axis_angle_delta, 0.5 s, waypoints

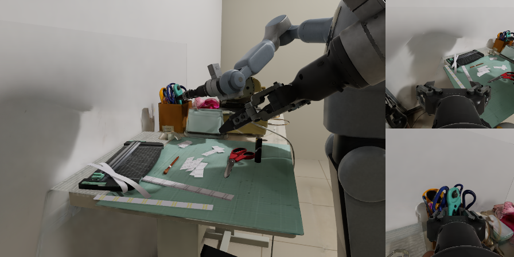R 649 -358 144, 85 -43 -30, -44 -90 4, 35. L 306 443 224, 76 -33 -56, -40 -92 0, 103. Camera 257 906 334, 25 -94 -24, -97 -26 0

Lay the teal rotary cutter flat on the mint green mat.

right position: -0.1 0.1 4.3; rotation: 0.82 0.55 0.13 0.1; gripper: 0.0
